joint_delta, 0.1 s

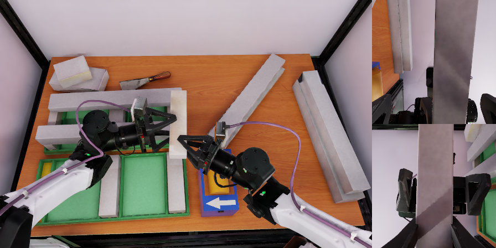R joints 41 72 31 40 -20 90, 264 -3 261, 49 87 0, 0 0 -100, 24. L joints -23 86 41 42 53 -90, 310 27 250, 25 -97 -3, 4 -2 100, 84. Camera -6 1 870, 47 -2 -88, 0 -100 2

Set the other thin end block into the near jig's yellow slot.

R500500500496499499493 L497496507511487500500
